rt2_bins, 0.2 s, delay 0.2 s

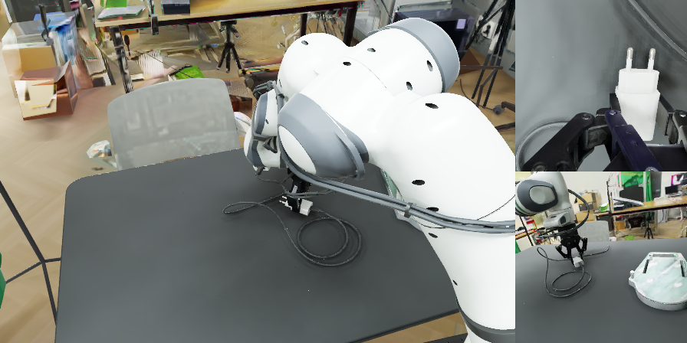R 581 93 30, 2 -1 -100, 80 -60 2, 38. Camera -161 362 822, 74 -15 -66, -20 -98 0

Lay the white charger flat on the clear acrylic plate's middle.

0 127 108 141 128 128 112 255
